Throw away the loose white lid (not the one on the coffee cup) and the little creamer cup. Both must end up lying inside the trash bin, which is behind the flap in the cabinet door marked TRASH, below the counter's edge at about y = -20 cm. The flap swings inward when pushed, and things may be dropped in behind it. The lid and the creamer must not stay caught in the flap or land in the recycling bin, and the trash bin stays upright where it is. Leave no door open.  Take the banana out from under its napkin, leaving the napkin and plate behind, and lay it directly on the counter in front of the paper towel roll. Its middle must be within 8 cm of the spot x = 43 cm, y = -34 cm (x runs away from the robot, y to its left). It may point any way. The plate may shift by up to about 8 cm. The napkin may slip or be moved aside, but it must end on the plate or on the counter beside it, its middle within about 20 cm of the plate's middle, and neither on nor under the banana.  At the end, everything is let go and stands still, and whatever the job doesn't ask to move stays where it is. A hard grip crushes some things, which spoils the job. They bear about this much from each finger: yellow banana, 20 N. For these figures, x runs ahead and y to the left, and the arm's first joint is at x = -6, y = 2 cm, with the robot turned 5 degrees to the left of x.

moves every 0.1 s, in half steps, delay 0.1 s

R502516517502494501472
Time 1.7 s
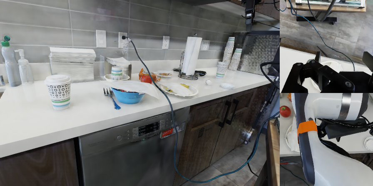C521 R620486430500596470437477426088e679422348

R506534535504488501472
R510568571509478505474
R516596602512468504485
R520616623515460504495
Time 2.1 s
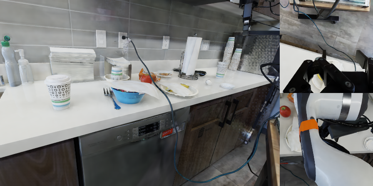C521 R620491435500596473441478422062e677422350

R521624631515456504500
R519626634515454504500
R519626634518454504500
R519624634518454504500
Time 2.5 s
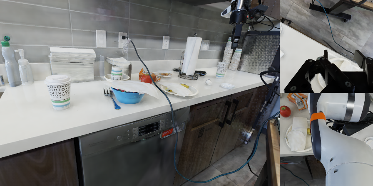C521 R623510453501598480459482411060e670421359

R519622634518454504500
R519622634518452504500
R515622636516454505500
R511620638515454507500
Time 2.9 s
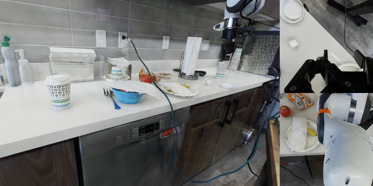C521 R627528472503599489480490402060e659422371

R511620644515456507500
R513620642513462506500
R516620638512468504500
R513610620509476502500
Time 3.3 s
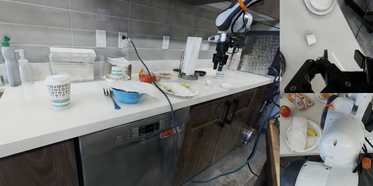C521 R629546489501600497501497400060e647428385

R507598605506482502500
R500574581504488501500
R495552565503494502500
R493528545505496504500
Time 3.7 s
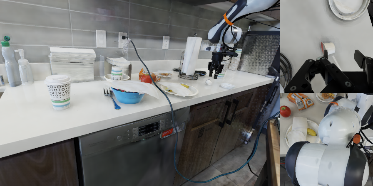C521 R632562501502600498509498400060e638437398

R491510534503496505500
R491498524503498505500
R492494519503498505500
R492494517503498505500
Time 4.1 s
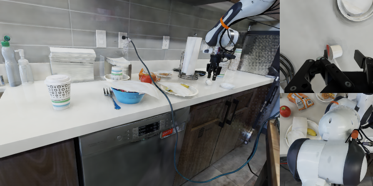C521 R632564504503600499510499400060e637440401

R493496515502498507500
R496498512
R498500509
R499502504
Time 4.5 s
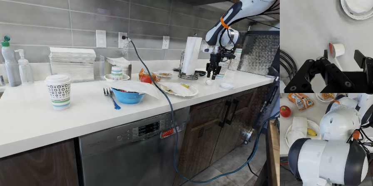C521 R631563505500600500510500401060e637440402

R498502503
R497502500
hold
hold
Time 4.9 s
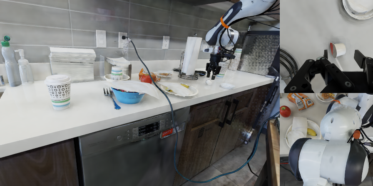C521 R631563506500600500511500401060e637440402

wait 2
R497504500
R494510501
R493514499
R494518501
R497520500
R499518502
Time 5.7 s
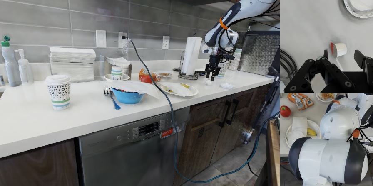C521 R630565505500600500510500401060e637441403

R499518502
R500518500
R500516500
R500516500
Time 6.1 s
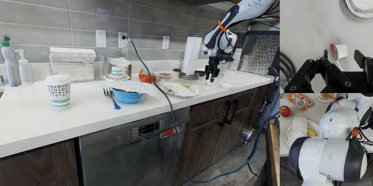C521 R630568505500600500510500401060e636442404

R500518500
R500516500
R500518500
R500518500
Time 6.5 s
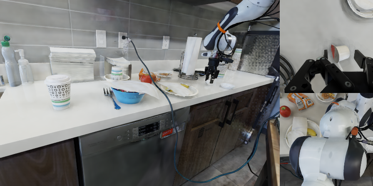C521 R630571505500600500510500401060e635443405

R500518500
R500516500
R500516500
R500516500
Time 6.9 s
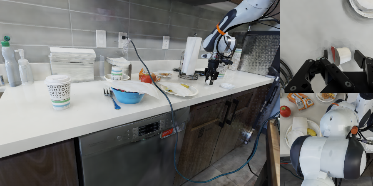C521 R630573505500600500510500401060e635444406

R499516502
R499516502
R499516502
R500518500
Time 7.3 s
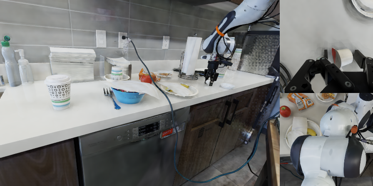C521 R630575506500600500510500401060e635445407

R500524500
R501528498
R501532498
R500500500
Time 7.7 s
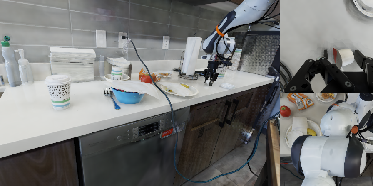C521 R630575506499600500510500401060e635445407

hold
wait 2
R501492498500500500460
R501486498500500500460
R501486498500500500460
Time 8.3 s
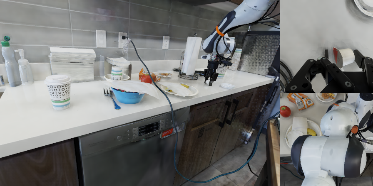C521 R629575506499600501510501401052e635445407

R503484492498500499460
R503486490498500499463
R504488488498500499472
R506462487498500499472
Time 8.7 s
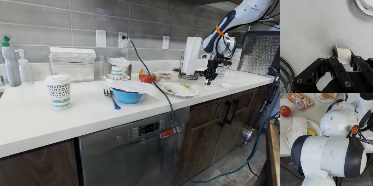C521 R629574507499600501510501401027e635445406

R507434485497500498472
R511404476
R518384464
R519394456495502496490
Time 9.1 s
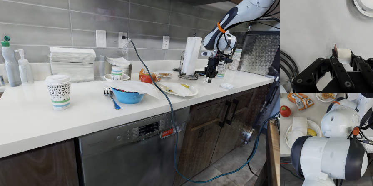C521 R629568508498600502511502401027e637442404

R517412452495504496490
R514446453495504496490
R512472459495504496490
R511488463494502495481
